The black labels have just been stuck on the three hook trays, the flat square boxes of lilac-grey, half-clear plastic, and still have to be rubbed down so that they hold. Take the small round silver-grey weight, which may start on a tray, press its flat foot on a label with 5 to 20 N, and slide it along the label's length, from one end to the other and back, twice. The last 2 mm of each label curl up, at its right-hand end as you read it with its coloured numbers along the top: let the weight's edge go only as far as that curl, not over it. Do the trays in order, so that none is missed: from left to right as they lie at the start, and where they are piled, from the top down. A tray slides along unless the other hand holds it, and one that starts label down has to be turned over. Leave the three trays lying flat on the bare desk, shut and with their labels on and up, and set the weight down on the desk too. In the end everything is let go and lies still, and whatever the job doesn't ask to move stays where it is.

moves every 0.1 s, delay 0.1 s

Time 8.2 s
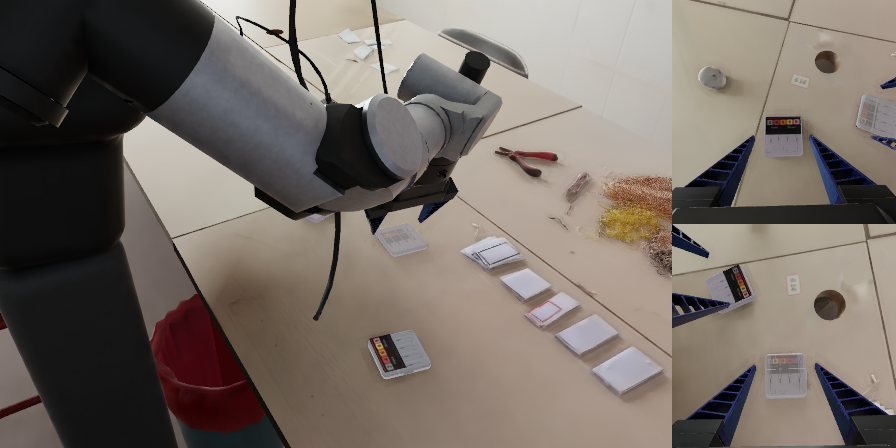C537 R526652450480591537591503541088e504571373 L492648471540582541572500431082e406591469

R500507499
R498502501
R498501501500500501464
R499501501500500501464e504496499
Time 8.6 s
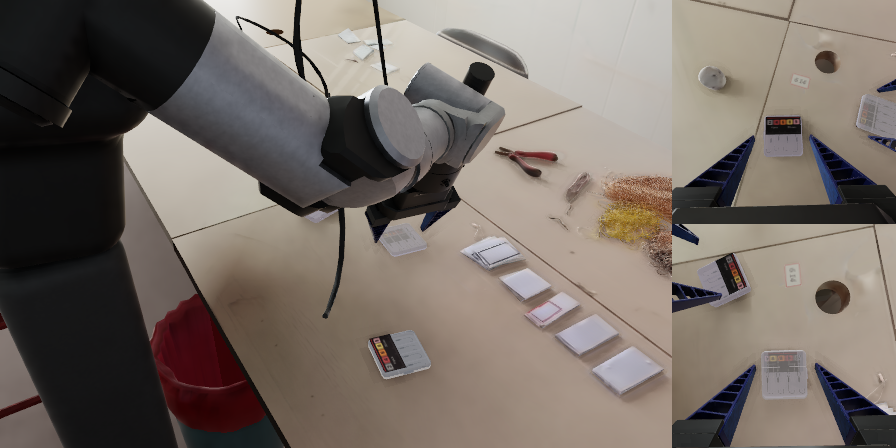C537 R527654449480591536591504541074e505570373 L492648471540582541572500431082e406591469

R499500501501500500479e504497498
R502501498500500499489
R499501499500500501489
R499500500500500501489
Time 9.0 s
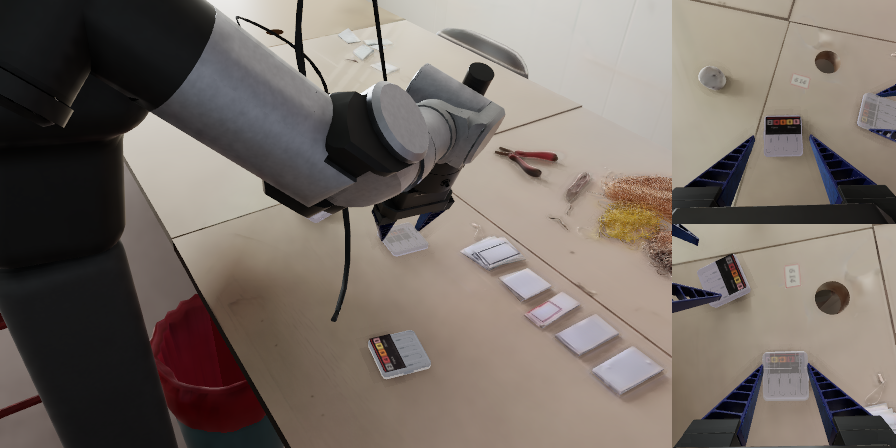C537 R527654449480591537591504541064e506569373 L492648471540582541572500431082e406591469

R499492500
R500483500
R499480500501503503490
R497481500501506507490
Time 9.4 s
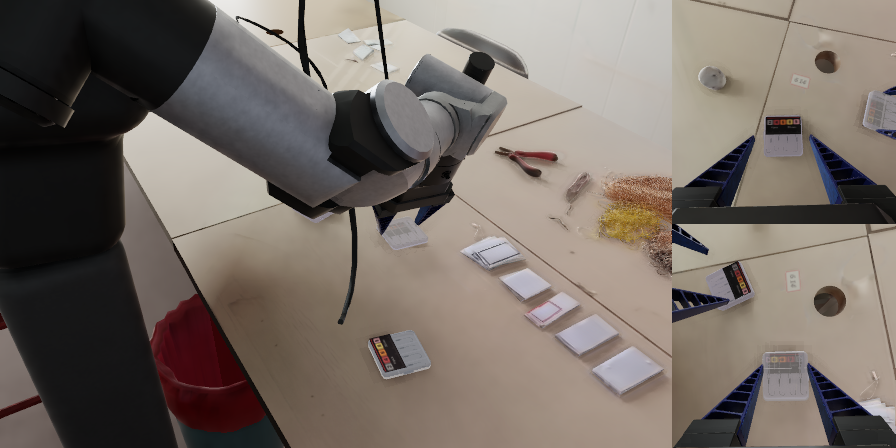C537 R526648449478590537592506539064e507568372 L492648471540582541572500431082e406591469

R495485499501511515490
R494488499502516520490e506492501
R494490498502520523490 L500498498498500499505
R495490497501521524490 L501496497495500498505
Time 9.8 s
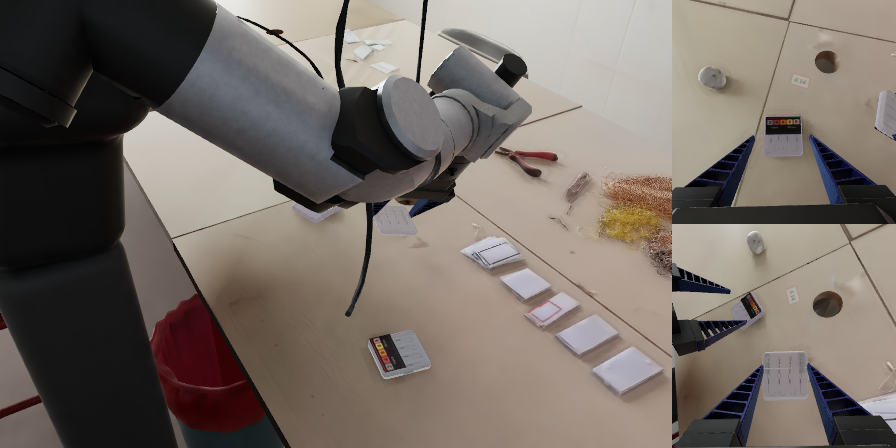C537 R523643449463581545593531520064e508567371 L492648470540582540572499431084e405591470

R494489498502522526490 L503491493486499493500e486496511
R492488499502521526490 L505486490479498490500
R492490497502521526490 L505481489474497487500
R492490498502521526490 L506479487471496485500
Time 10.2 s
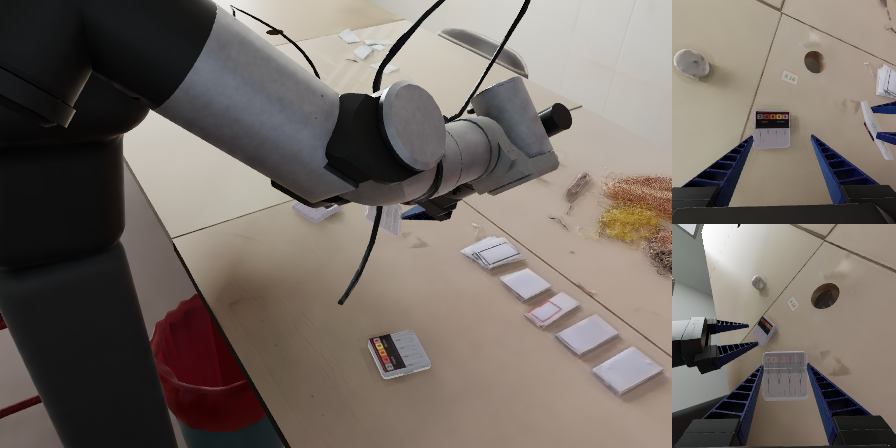C537 R519637449452563561576565493064e508568369 L494643465551585516571469437086e397589474

R492490498502521526490 L505480489471495486500
R493489498502522526490 L505479489471496486500
R493489497502521525490 L505480490472496486500
R494489497503521524490 L504482491472496487500
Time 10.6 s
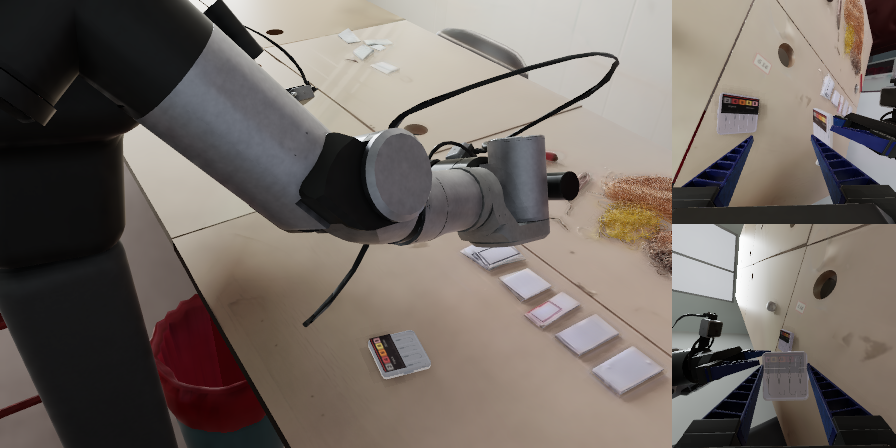C537 R515633448453543577540588475064e503575361 L497634458569571483562431463086e385586477

R494489498503521525490 L504482491471496487500
R493490497502521525490 L504483492472496487500
R492488498503521525490 L503485492473496488500
R491488498503521525490 L503487492474496489500
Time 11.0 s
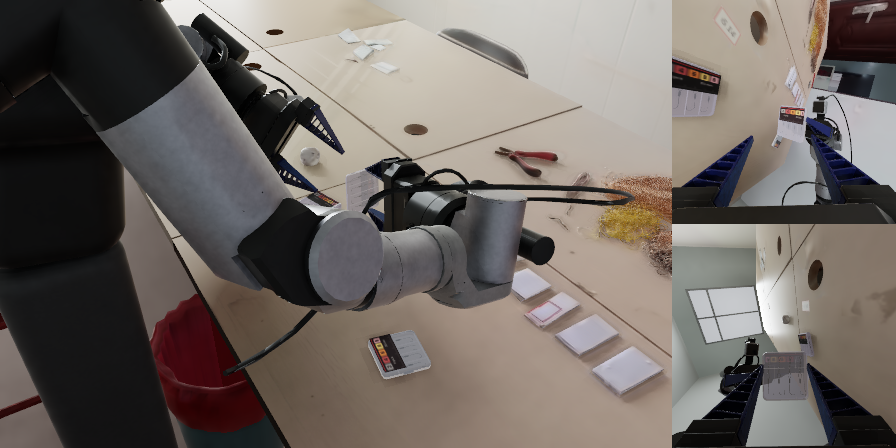C537 R513628447467525591495596472064e492585350 L499624452582542461546411500086e378583477

R493490498502518521490 L503491494480497492500
R494491499503514517490 L501496497487497495500
R497493500502509510490 L501498500494498497500
R498497500501504505490e494501490
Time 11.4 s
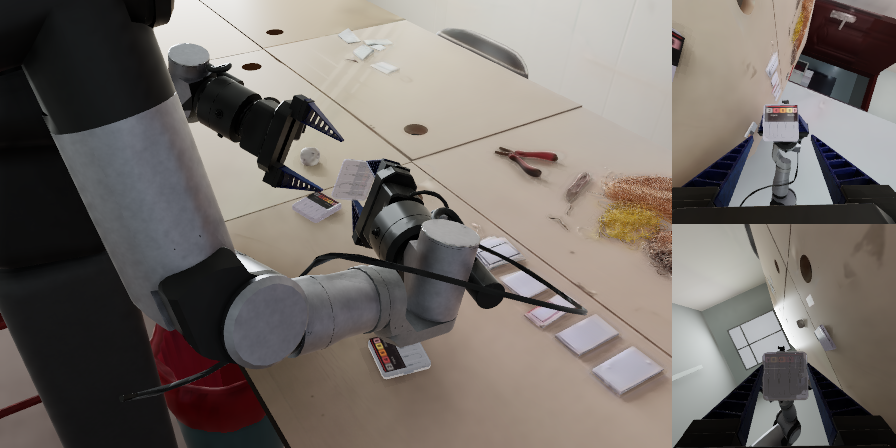C537 R511625446482517597465591478064e480590343 L500621449586525456537409521086e378586472

R499497500e501499493
R498501499
hold
hold
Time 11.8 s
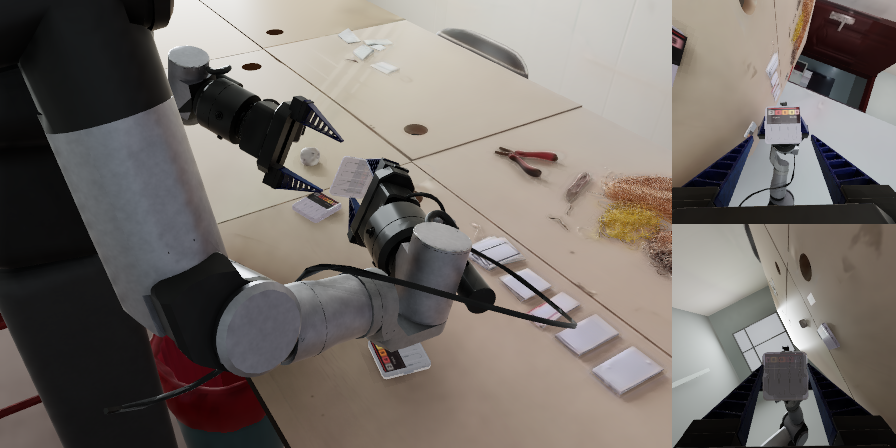C537 R510625447483516597464591479064e478591342 L500621450587525456536409521086e378586471

hold
hold
hold
L502500498
L504501496
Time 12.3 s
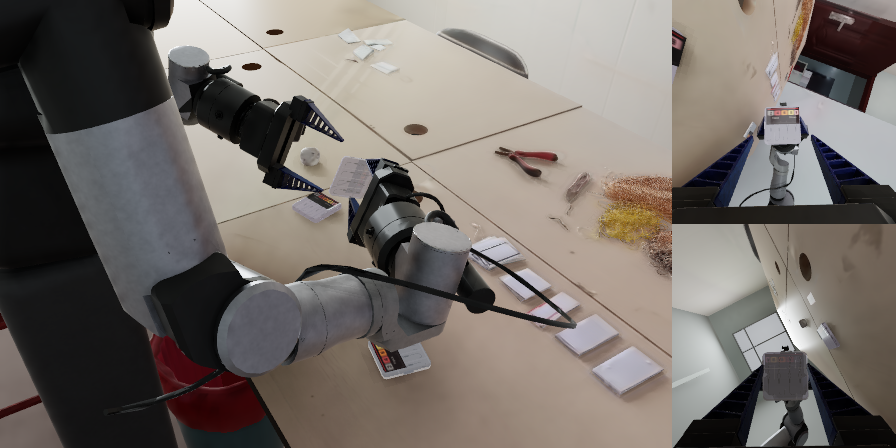C537 R510625447483516597464591479064e478591342 L500621450587525457536409521086e378587471

L509501491500499501500
L513502487
L512499486
Re504498494 L510500489500499500500
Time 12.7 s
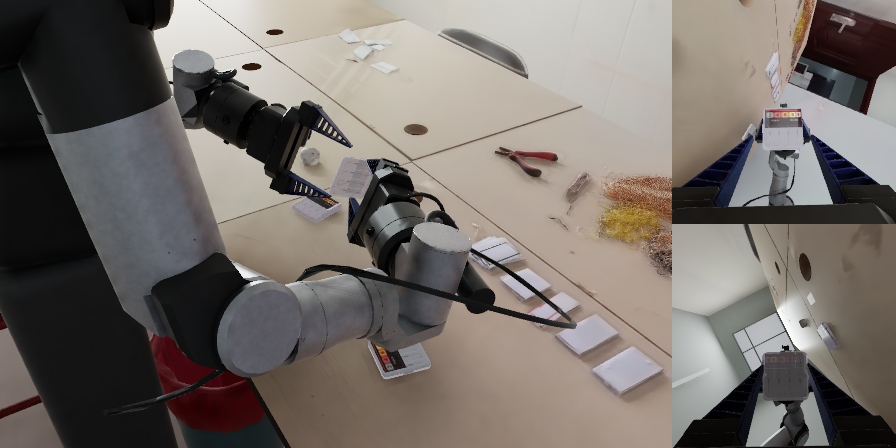C537 R510625446483516597463591479064e479590341 L504622446587525457537410521086e380588470

Re505497494 L506501494
L502499496
L501499499500500499465
L501499499500500500465
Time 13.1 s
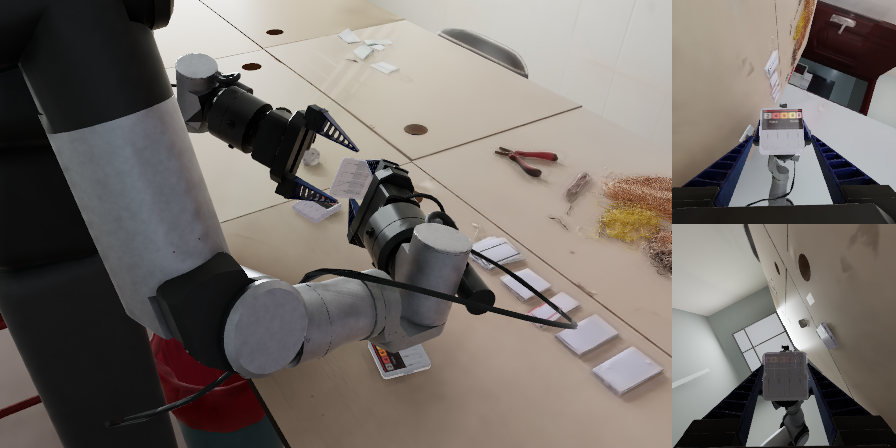C537 R510625446483516597464591479064e480590340 L506622444587525458536409522073e381588469

L500500500500500500479
L501499500500500499486
L501499500500500500486
L500499500500500500486
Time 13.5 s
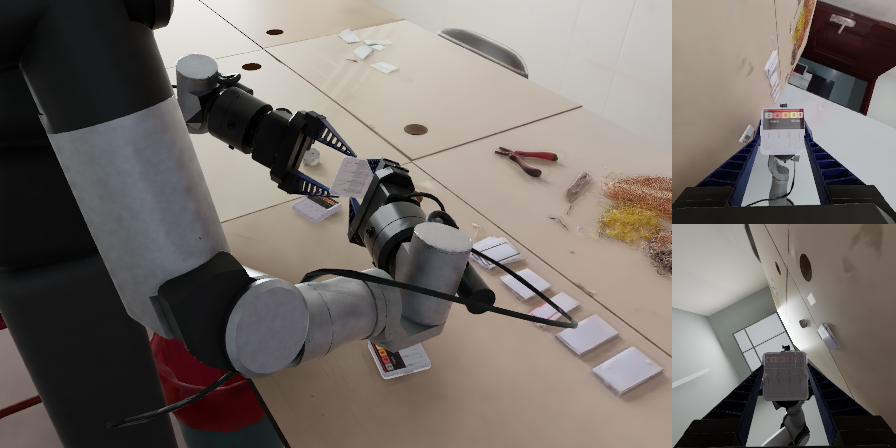C537 R511625447483516597463591479064e480590340 L506623444587526458537410522066e381589469

R500500500500500499524 L499499501
R500500500500500499524 L498499503
R505500492500500500516 L497502506503501501490
R510500484 L496506508506501502490
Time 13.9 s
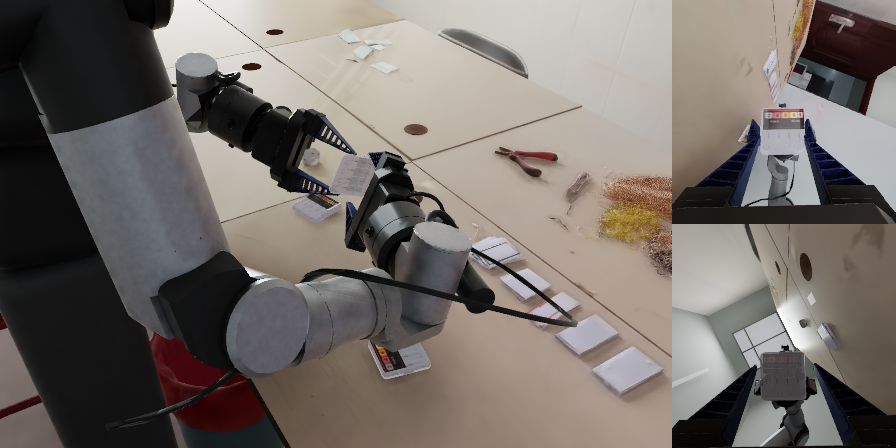C537 R511625446482516597464591479086e481590339 L505623445587526458537409520066e382588471

R513501482499499495500 L500511505515503505490
R512500484498497490500 L503516500523506508490
R511498486497493482500 L506514497527508508490
R511497487496490475500 L506517497529509509490
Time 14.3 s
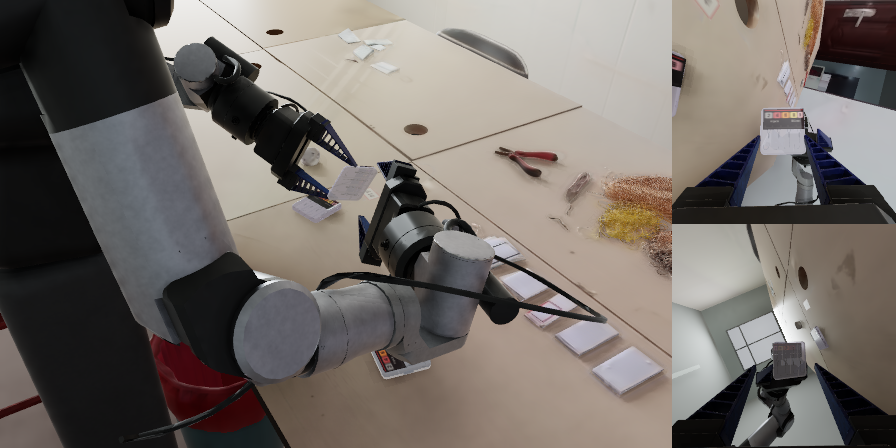C537 R515625438480522596480594474087e484587336 L506630447580548464548413490066e386586477

R511496487495488472500 L507518498530508509490
R510497486494487470500 L508517499530508509490
R511497487495487470500 L507518498530508509490
R511496487495487470500 L507518498530508509490
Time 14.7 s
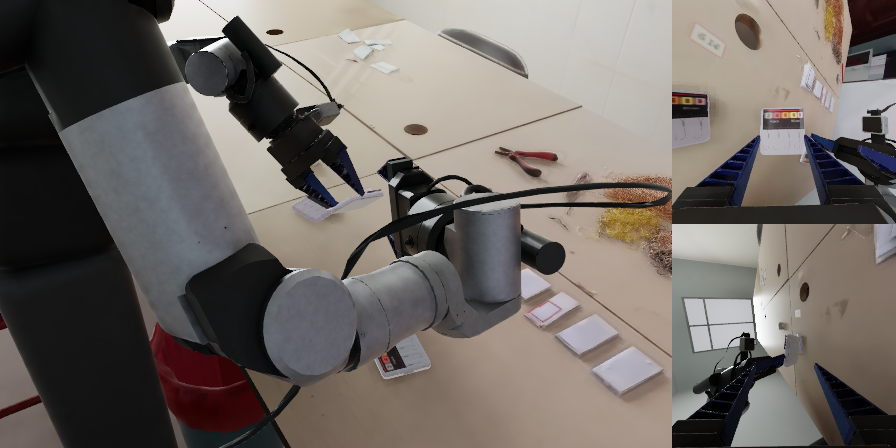C537 R520625432476539589527591467087e491582331 L508638448567572484556436447066e398588475

R511497486494487470500 L506519496529508510490
R511496487495487470500 L506520498530507510490
R510496487495487470500 L506520499529507510490
R510497487495487470500 L505520499528508510490
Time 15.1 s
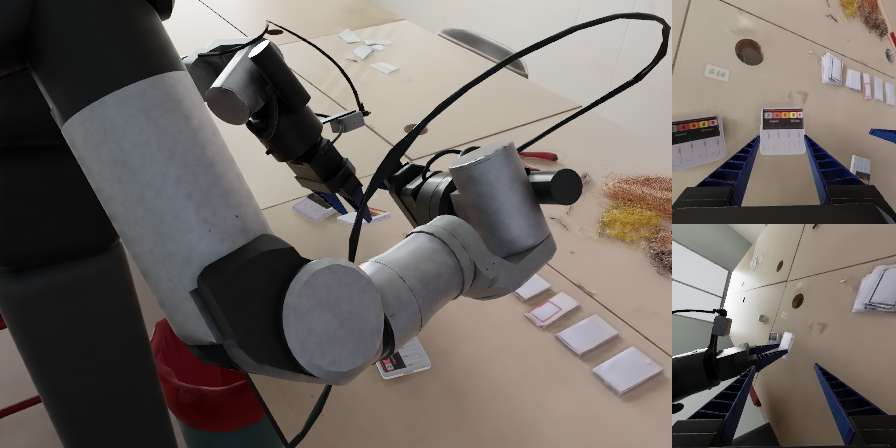C537 R525625426482556581569566470087e495577325 L511646447555583512556475421066e414590469

R509498486495487470500 L504515501522506507490
R509497486495488470500 L502512500516504505490
R509497486495488471500 L501507502509502503490e518493501
R508498487495487472500e493496486 L500503500503500502490e513492508
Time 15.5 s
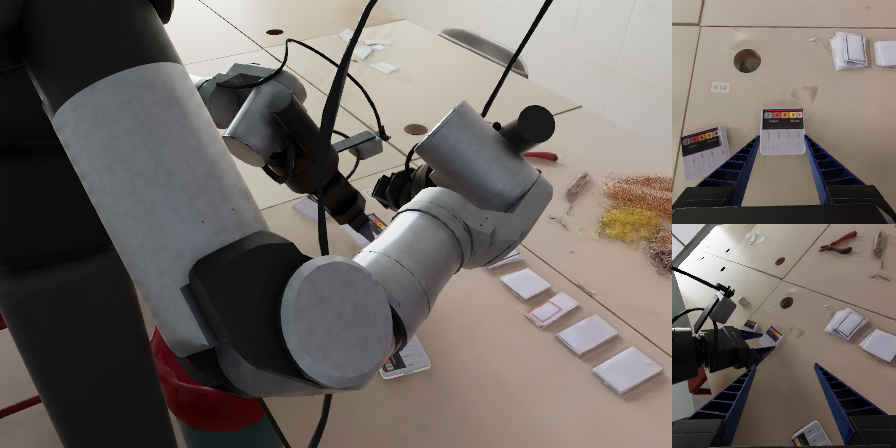C537 R530624419496568574595525482087e495574318 L512651446550582528551498414066e424589464

R506498490496490478500e492499490 L501500505
R504497493497494484500
R503498496499497492500
R499499499500498498500
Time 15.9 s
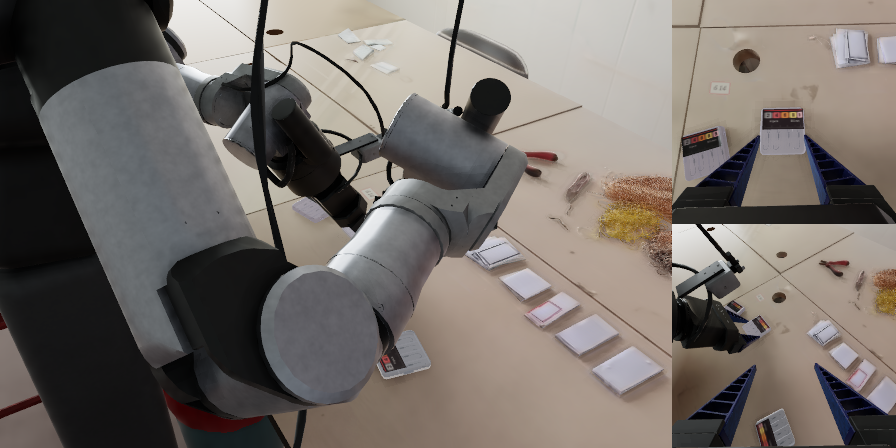C537 R533624416505571571600500492087e493572314 L512651447549582529551500414066e427587466

Le504496507
Le504496507
hold
hold
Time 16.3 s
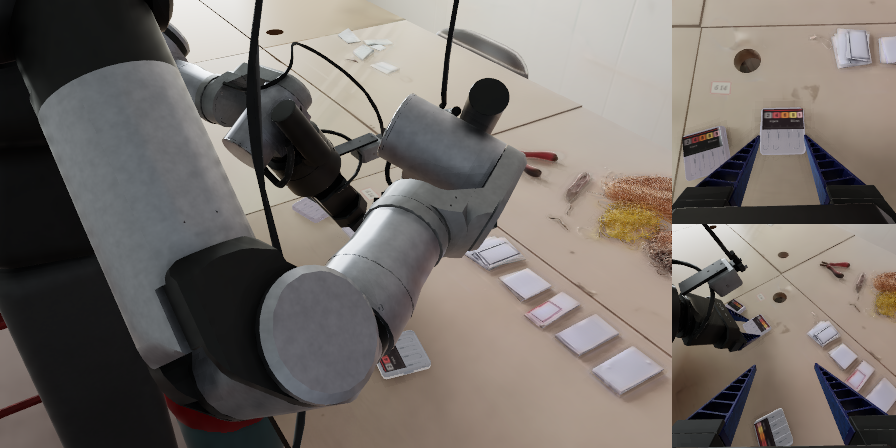C537 R533624416505571570600500493087e493572314 L512651448549582530551501414066e428586467

hold
hold
hold
hold
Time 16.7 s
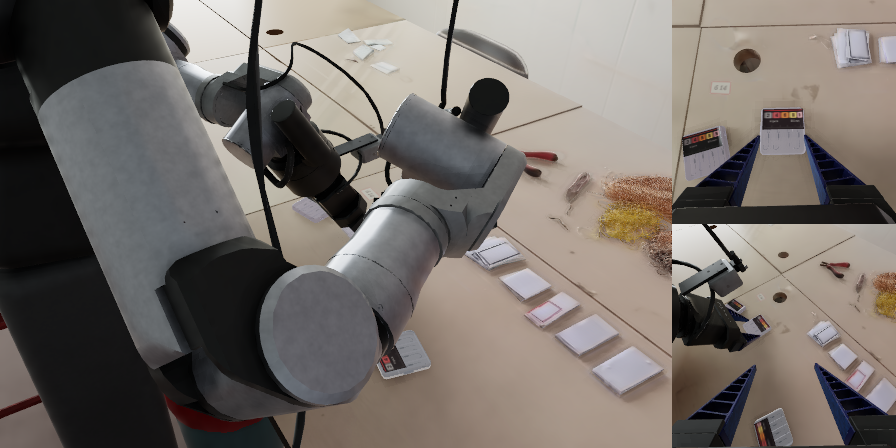C537 R533624416505571570600500493087e493572314 L512651448549582530552500414066e428586467

hold
hold
R498505494497498499500 L500504500
R496510488494496499500 L500508500
R492520473486491499500 L500507499
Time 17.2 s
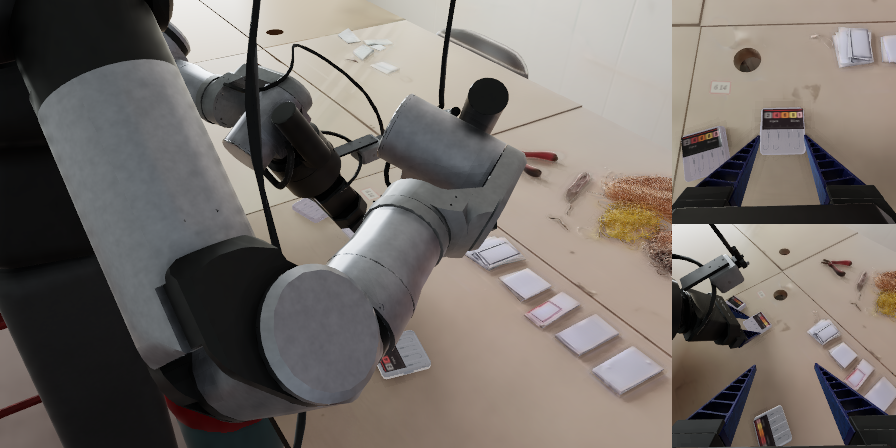C537 R532626413504574568600499496087e494571313 L512653448549582530552501414066e428586467

R489528461480487498500 L499506498
R487533455476485497500 L500503498500501499517e504496505
R485537452474484497500 L500502499500501500518e505495507
R487531459478486498500 L500491500500501500512
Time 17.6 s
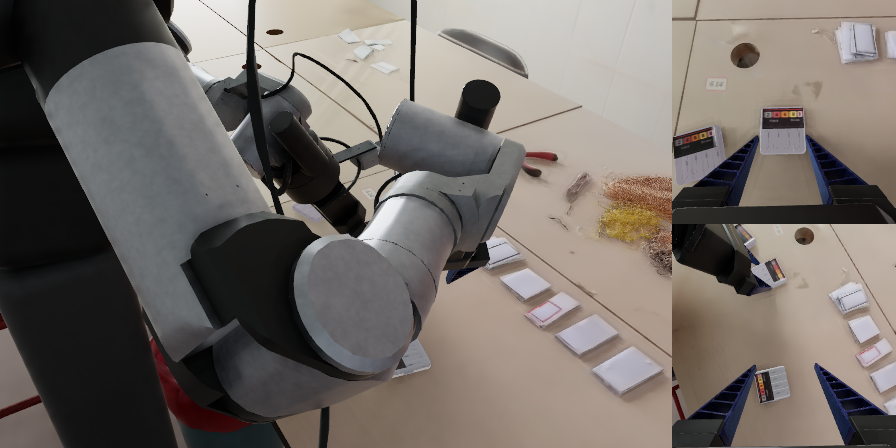C537 R526640394496592538598497519087e498567313 L512654448549582530551501414080e429585468

R489525465482488499500 L501481500
R494515479489493499500 L498482509500501498482
R497507491495497499500 L495486519501502496482
R500502498 L487493537502503495490
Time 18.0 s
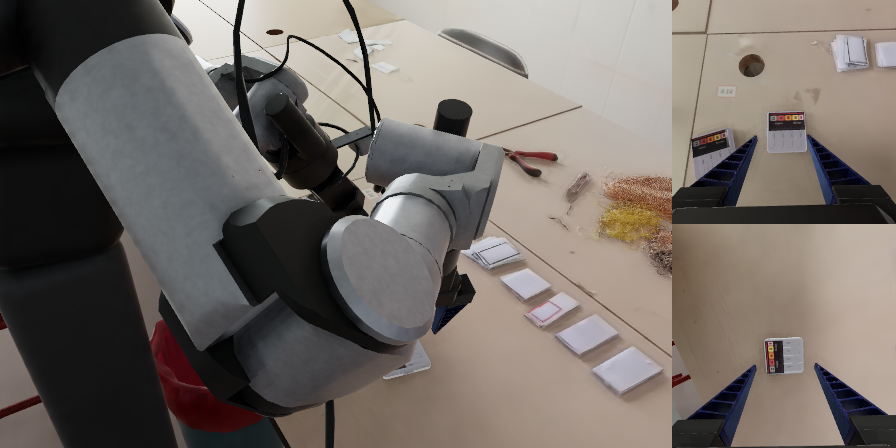C537 R523647384494598521595500530087e500566314 L511648453551580530550500414066e425583475

L483496547503504493500
L479498556504504492500
L479498555503505492500
L478498558503504492500
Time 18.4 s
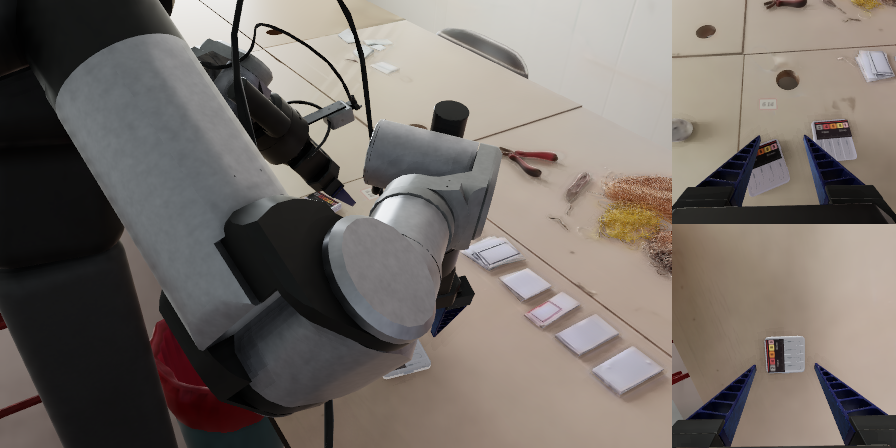C537 R523647384494598520595500531087e500566314 L503647475562572530544500410065e409578489

L478498558503504492500
L477499558504504493500
L478499559504504492500
L480500552503504493500
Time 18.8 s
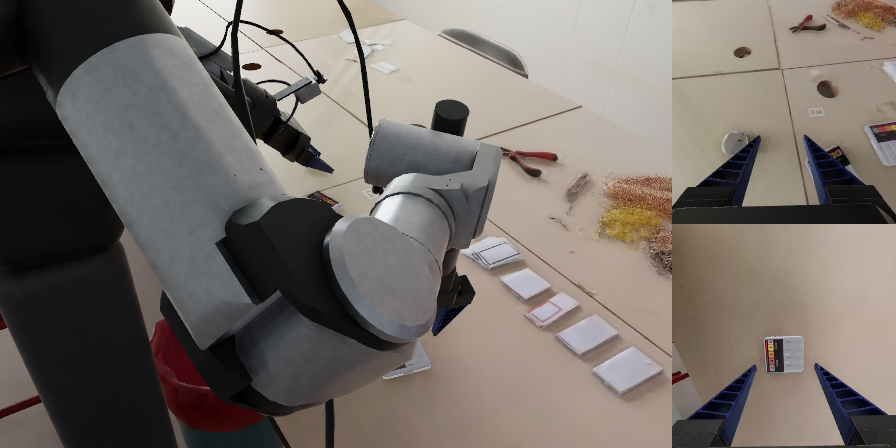C537 R523647384494598520595499531087e500566314 L494645499573561529538499408065e392568499

L481501545503503496500
L489500527502501497500
L494501514
L498501502
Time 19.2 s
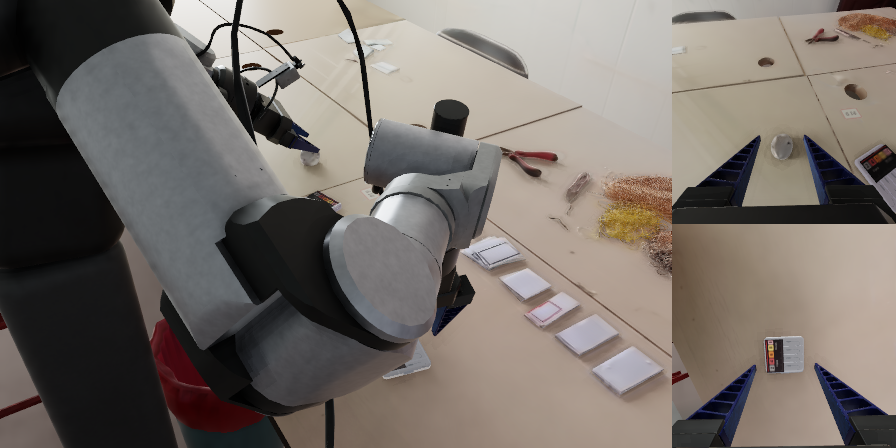C537 R523647384494598520595499531087e500566315 L489645512577557529536500407065e384563501

hold
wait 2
R500503499 L500503500
R500505499 L501506500
R499512499 L500513499
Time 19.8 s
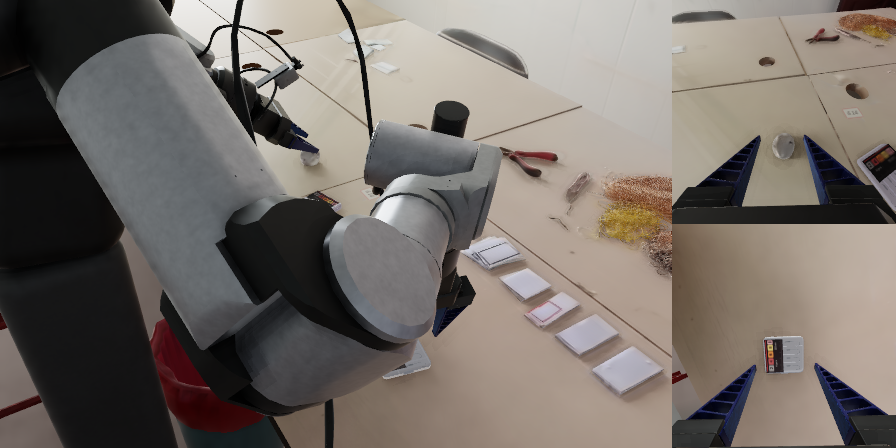C537 R524648384494598520595499531087e500566315 L489646512577557529536500407065e384565500

R499517498499500501500 L500518499
R498516497 L499518499500501500500
R500512499 L500513500
R500506499 L500507501
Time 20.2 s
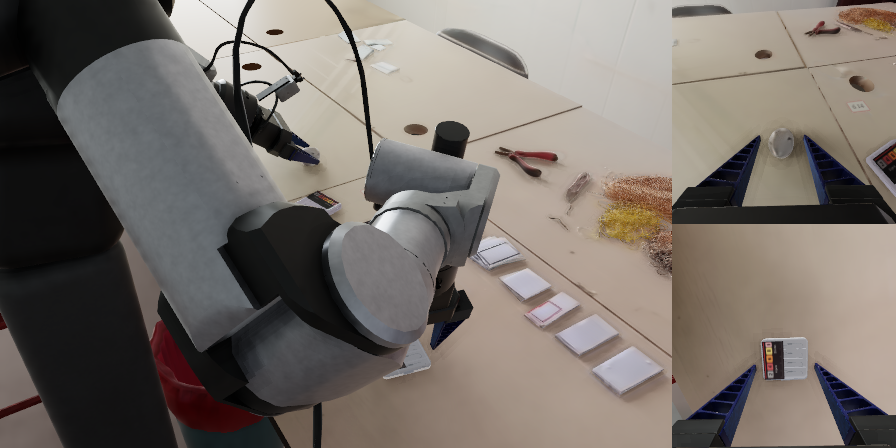C537 R524654384494598519595500531087e499568316 L489652512577557529535500406065e384568498

R499502499 L500503500
R499501499500500500465 L500501500500500500460
R499501499500500500465 L500501499500500500460
R499501499500501500479 L500500499500500500470
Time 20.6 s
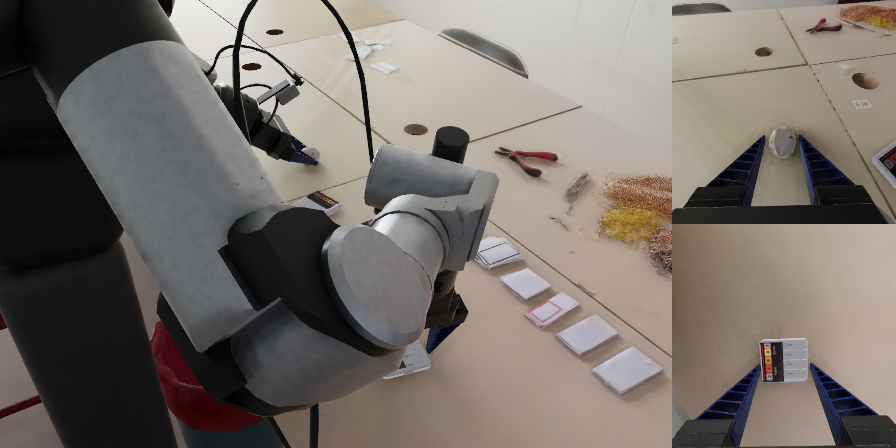C537 R524654383494598519595500531067e499568316 L489653512577557529535500406034e385569497

R499501500500500500486 L500500499500500500487
R499501500500500500486 L500500499500500500487
R499501500500500500486 L500500499500500500487
R499491500 L500491499
R499482500500501501490 L500482500
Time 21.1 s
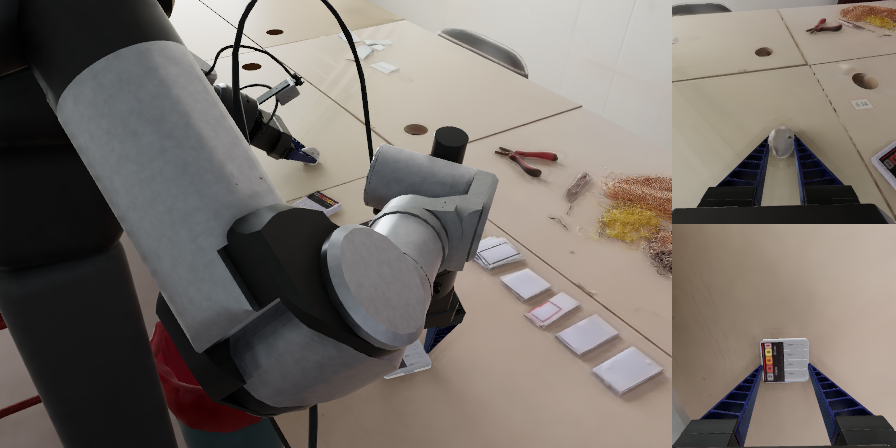C537 R523653383494598519595500531067e499569316 L489652512577557529535500406034e384568498

R502485508500508500490 L502482501
R504492517500514499490 L503486499
R502497529501521500490 L501493499
R503500535501528500490 L502497500
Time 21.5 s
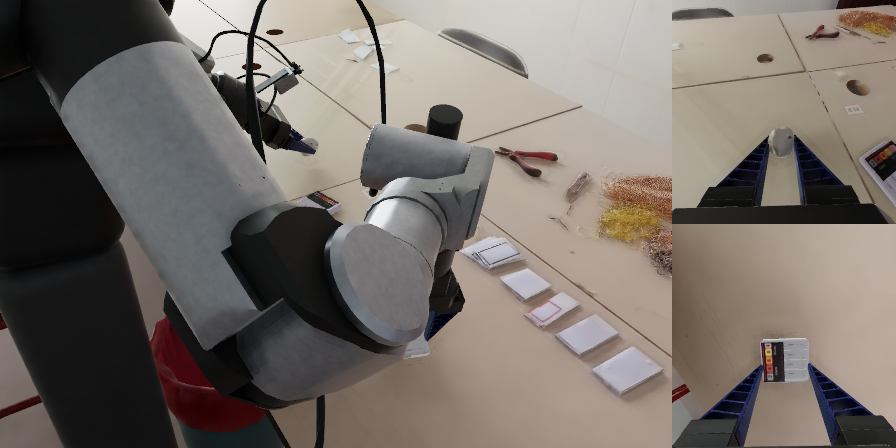C537 R523650389497598520600501509067e499571321 L489647512577557529535500406034e384565500

R503501538501531499490 L501499501
R503501539500532499490 L501498501
R502501540500531500490 L501498501
R503501539500531500490 L501499501
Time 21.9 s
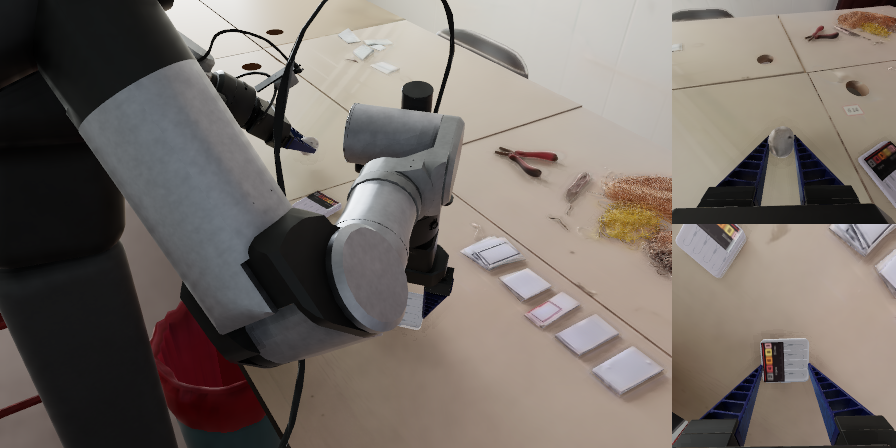C537 R524650405508598519592500461067e497579336 L489647512577557529535500406034e383565500

R503501538500532500490
R503501538501532500490
R503501534501528500490
R502501529500525500490
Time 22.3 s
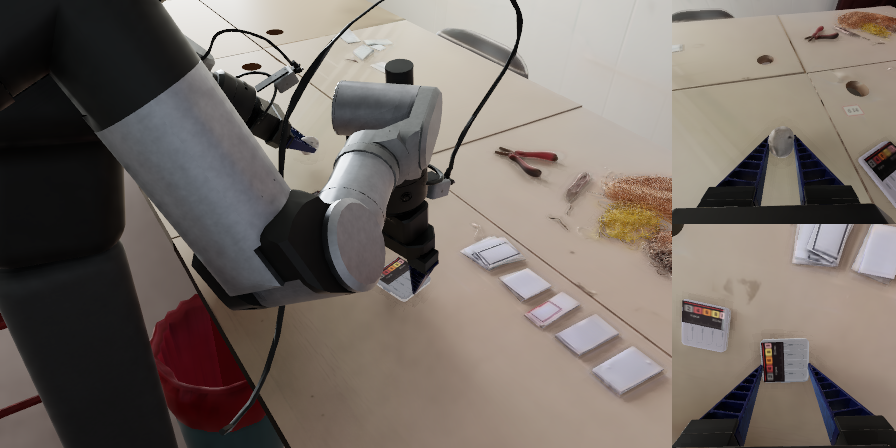C537 R525651421516598514564500423067e495583353 L489647512577557529535500406034e384565500

R502500519500516500490
R501500511500507501490e508493510
R503500503500504500490e510493502
R503498500
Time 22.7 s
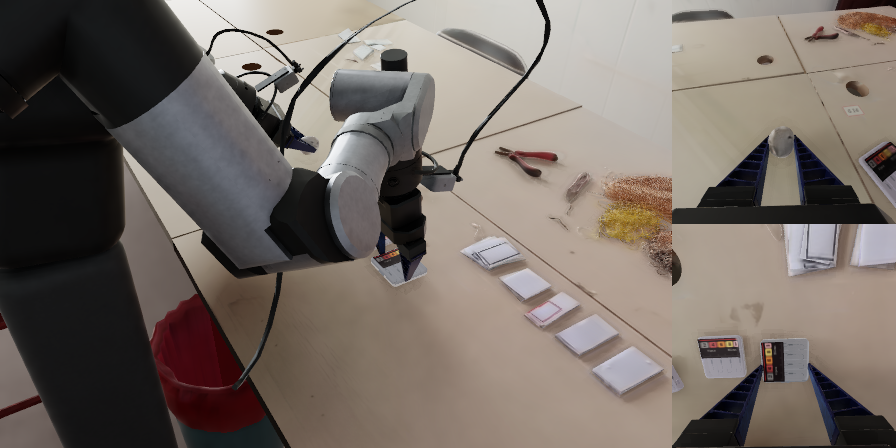C537 R525652426517598511551501414067e495583361 L489647512577557529535500406034e384565500

hold
hold
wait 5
R501504500 L501497492500502501490
R501508500 L502493485500504501490
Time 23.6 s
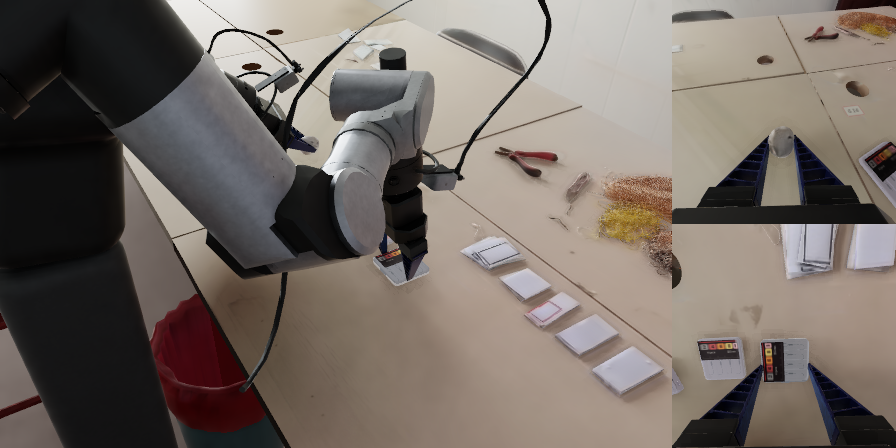C537 R525652426518598511551501414067e495582360 L489646511577557528534500406034e384564501

R500508500 L504489467500509500490
R499506500e506496499 L504488453500512500490
R498504500500500500517e508495498 L505496442499515500490
R501501499499499500517 L505505440499516500490
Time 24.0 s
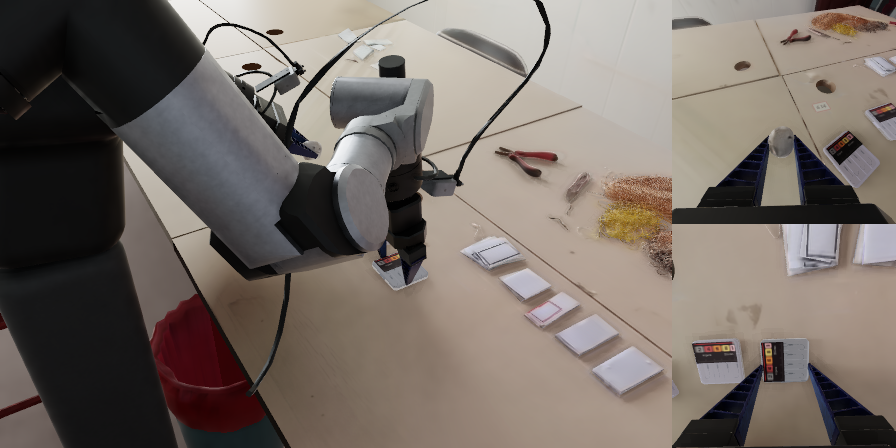C537 R525654426518598511550501414071e497581360 L492643494581557515518501402034e385564501

R500491500500499500512 L503512449499513501490
R500482501 L503514461499510501490
R496482508503496498460 L501510480500506500490
R491486513506491496460 L499505492
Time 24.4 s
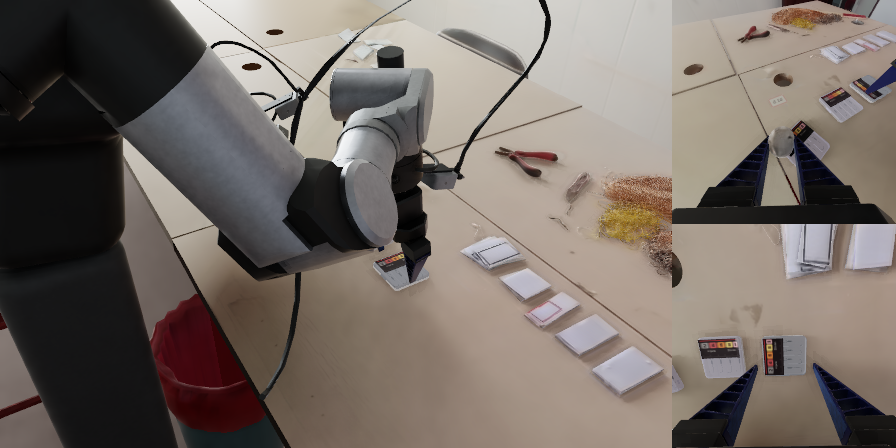C537 R525649428518597513553501415069e498581358 L494647477582557502502500400034e387567500

R481493521511483494460e498504481 L498503498
R474497528515478492460e494506475 L499502498
R469499531517475490471 L498502499
R468499533517474490487 L498501500
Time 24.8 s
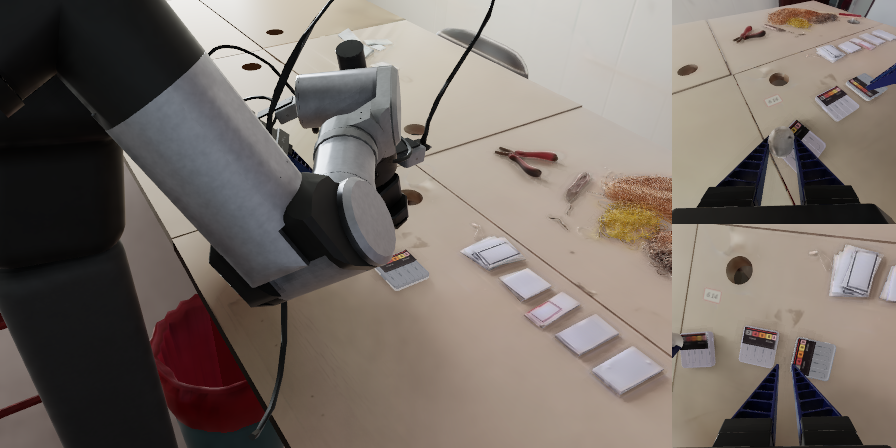C537 R516646439522589539577509436009e496582351 L494647477582557502503500400034e387568499

R467502532517474490500 L498501500
R468504532517474490500 L498501500
R467508530516475491500
R470509530517475490500
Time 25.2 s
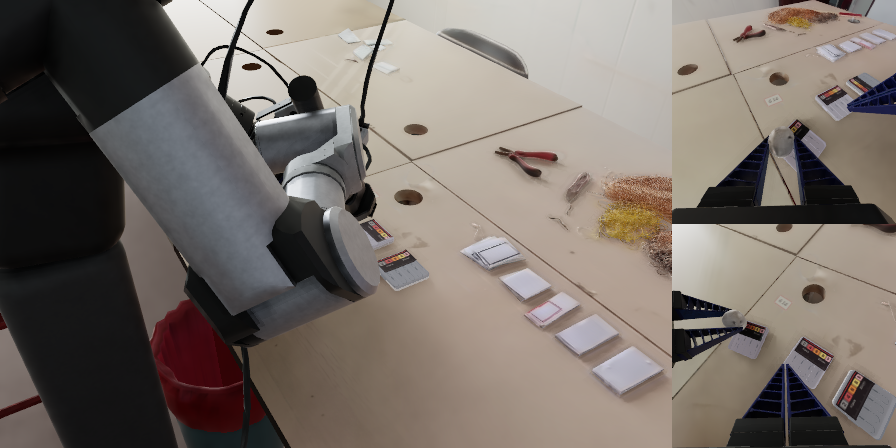C537 R502646454512572569596508474005e493584344 L493647477582557502503500400034e387568499

R475511524514479491500
R480511519510483493500e501500506
R488506513506490496500
R495503506503496499500
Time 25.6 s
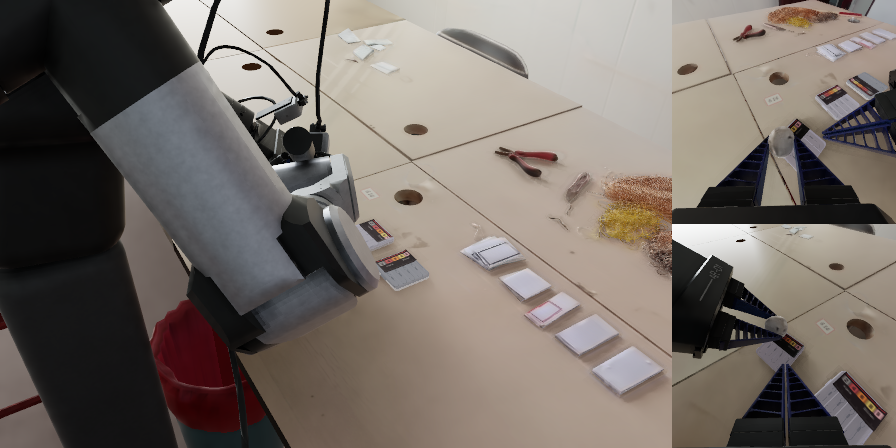C537 R493650462500558581600500500005e493584344 L493647477582557502503500400034e387568499

R498500503
hold
hold
hold
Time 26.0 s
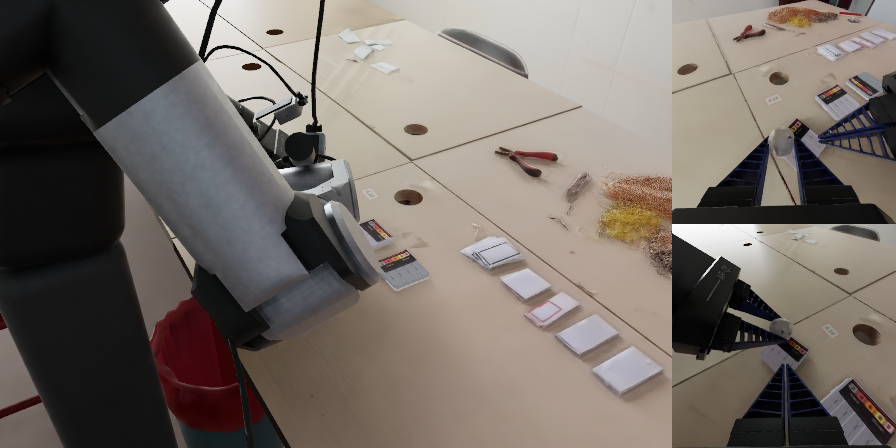C537 R492650463499557582600500501005e494584344 L493647477582557502503500400034e387568499

R500507498 L501506499
R500513497 L501511498500501500490
R500515493 L501508498
R499514491 L501504501
R499510492 L498505500
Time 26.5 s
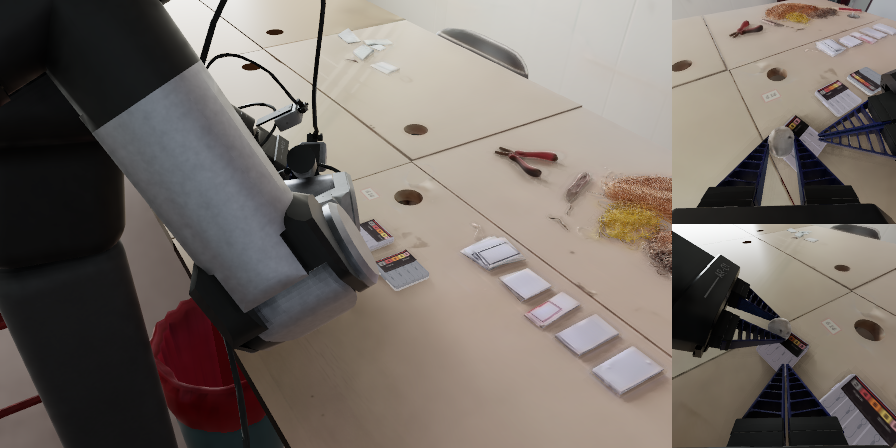C537 R493653462499556583600500502005e493584344 L494650476582557501501500400034e387570497

R499510493 L494508499
R499509493 L496508497
R499509493 L499507495
R499509493 L501507493
